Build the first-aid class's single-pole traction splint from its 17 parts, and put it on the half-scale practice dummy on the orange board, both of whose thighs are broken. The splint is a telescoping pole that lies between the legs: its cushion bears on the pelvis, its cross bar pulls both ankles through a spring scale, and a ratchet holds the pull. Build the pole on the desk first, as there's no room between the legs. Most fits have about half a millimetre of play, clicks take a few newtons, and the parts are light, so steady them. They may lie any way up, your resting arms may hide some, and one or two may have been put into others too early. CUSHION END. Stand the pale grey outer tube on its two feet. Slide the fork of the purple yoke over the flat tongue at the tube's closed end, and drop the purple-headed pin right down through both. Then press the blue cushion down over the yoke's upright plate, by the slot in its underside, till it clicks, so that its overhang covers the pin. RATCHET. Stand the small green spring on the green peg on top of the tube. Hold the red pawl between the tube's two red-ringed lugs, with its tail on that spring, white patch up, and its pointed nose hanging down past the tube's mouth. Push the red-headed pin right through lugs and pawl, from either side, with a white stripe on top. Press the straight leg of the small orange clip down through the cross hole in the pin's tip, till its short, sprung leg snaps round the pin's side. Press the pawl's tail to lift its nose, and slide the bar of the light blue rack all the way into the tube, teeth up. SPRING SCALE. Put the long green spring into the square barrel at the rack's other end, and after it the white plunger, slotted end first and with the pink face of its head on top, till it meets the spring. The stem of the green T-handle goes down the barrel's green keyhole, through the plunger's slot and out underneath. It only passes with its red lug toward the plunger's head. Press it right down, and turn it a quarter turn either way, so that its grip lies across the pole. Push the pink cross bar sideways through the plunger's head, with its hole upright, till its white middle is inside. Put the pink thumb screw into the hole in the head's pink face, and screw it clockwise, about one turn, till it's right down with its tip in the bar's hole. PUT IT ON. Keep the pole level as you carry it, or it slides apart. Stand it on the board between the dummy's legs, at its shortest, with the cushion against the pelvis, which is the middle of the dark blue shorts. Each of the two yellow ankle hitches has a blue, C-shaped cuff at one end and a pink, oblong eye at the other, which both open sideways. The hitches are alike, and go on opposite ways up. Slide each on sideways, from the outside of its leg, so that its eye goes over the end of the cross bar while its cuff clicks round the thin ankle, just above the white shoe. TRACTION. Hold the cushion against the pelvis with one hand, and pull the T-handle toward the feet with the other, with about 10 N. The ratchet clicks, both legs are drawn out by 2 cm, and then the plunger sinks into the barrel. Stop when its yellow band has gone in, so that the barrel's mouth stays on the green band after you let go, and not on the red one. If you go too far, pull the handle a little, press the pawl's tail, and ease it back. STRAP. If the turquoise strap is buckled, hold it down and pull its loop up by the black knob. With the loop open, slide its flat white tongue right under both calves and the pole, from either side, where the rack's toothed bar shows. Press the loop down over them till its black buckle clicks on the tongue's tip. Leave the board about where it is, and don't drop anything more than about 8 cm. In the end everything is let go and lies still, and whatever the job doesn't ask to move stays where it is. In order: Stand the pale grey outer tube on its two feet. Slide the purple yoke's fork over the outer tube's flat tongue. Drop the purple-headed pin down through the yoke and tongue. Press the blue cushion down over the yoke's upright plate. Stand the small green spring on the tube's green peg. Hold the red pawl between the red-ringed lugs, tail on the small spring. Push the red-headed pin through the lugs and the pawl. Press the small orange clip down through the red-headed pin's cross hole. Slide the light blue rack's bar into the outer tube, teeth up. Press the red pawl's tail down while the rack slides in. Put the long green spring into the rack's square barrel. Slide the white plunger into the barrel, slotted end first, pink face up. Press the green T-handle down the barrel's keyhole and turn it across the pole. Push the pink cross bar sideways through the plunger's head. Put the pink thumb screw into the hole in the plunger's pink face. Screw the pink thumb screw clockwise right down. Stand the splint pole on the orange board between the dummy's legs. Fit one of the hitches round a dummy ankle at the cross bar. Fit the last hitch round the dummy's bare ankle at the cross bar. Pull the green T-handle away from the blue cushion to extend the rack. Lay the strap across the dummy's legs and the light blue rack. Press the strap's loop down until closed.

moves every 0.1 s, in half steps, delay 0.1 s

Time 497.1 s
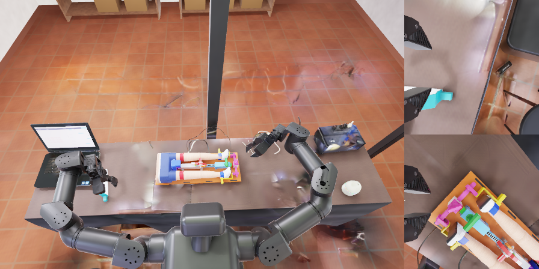C558 R567787394468595506432473568031e617714315 L367803346503600500405503469061e369730285

L477508487502508502500
L477512487
L479514489
L479514489500502500500
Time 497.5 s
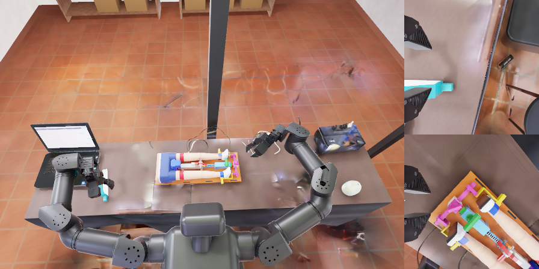C558 R567787394468595506432473568031e617714315 L362805343501600501404501473061e368731284

L479514487
L479512487500502500500
L477514487500502500500
L481510489500504500500
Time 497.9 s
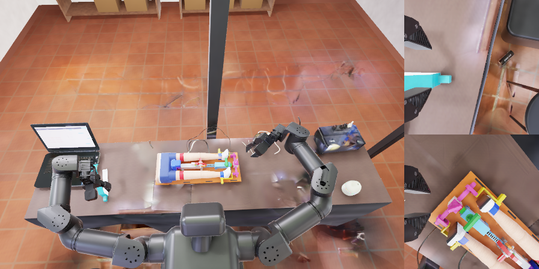C558 R567787394468595506432473568031e617714315 L358808341501600501403501474061e368730284

L484512491
L486518491
L488524491
L490524491
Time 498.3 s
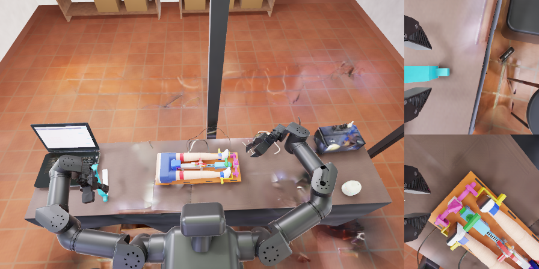C558 R567787394468595506432473568031e617714315 L354811339500600501403500475061e368728283

L492522494
L494520494
L494518496
L496514496
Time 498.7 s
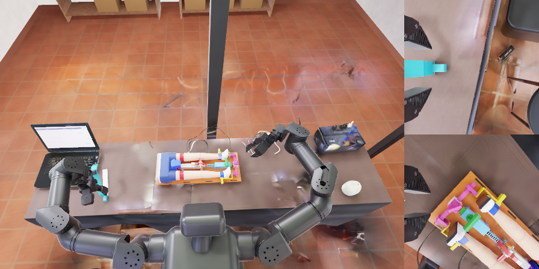C558 R567787394468595506432473568031e617714315 L352815338500600501403500475061e368729282

L500514496
L502516498
L502516498e500492498
L502514498e500490500
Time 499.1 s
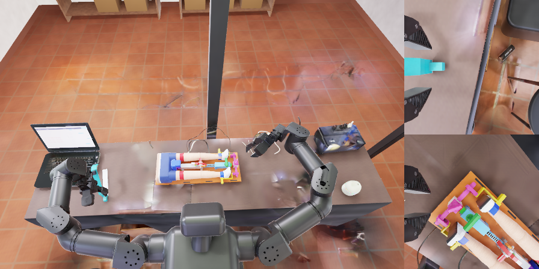C558 R567787394468595506432473568031e617714315 L352818338501600501403501475061e368730282

L500510498
L500510500
L502510500
L502510498
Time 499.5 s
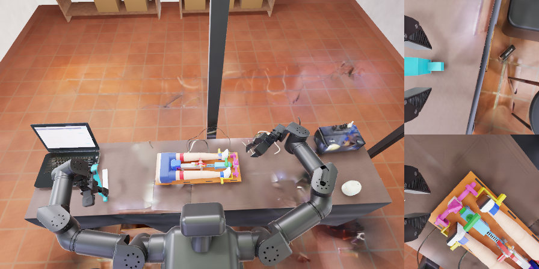C558 R567787394468595506432473568031e617714315 L351820338500600501403500475061e368729282

L502508498
L502508498
L502508498
L502508496
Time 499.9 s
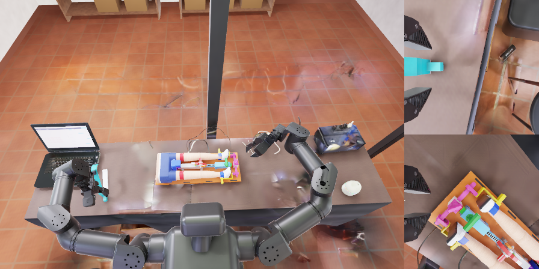C558 R567787394468595506432473568031e617714315 L351821338500600501403500475061e368729282

L502508498
L502508498
L502508496
L502506498e500488500
